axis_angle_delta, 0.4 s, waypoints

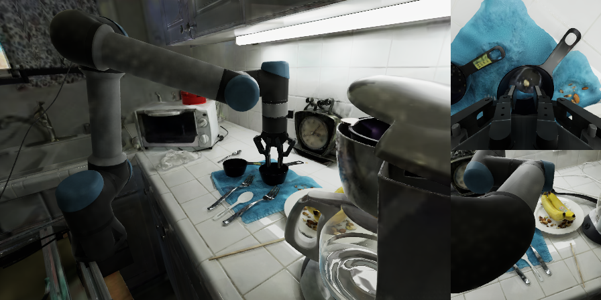R 537 -206 75, -1 0 -100, 53 -85 -1, 26. Camera 68 -681 402, 48 79 -39, 83 -55 -8

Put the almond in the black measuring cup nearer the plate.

position: 2.8 -10.5 0.7; rotation: -0.25 -0.36 0.90 0.6; gripper: 2.6
